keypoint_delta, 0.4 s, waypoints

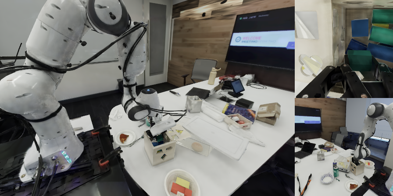R 74 556 559, 21 97 9, -91 23 -35, 40. Camera 649, 0 44 90, 100 0 0

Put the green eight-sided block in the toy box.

R499498500464509485536491513
